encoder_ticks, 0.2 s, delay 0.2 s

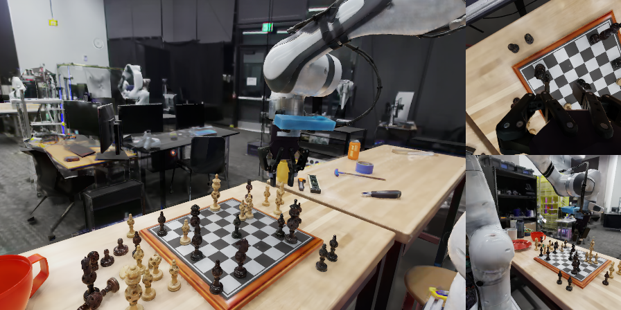R joints -11 -16 1 -136 6 112 16, 416 -52 186, -12 10 -99, 48 87 3, 43. Camera 50 477 420, 70 -67 -25, -68 -73 4
1925,1860,2058,504,2112,3324,2233,43

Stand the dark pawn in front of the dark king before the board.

1945,2062,2053,635,2035,3272,1997,42
